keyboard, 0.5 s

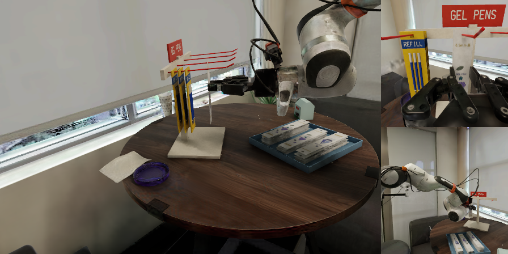R 47 180 701, -98 1 21, 21 2 98, 32. Camera 386, -4 39 92, 100 9 0

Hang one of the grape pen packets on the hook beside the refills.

> r1 x32
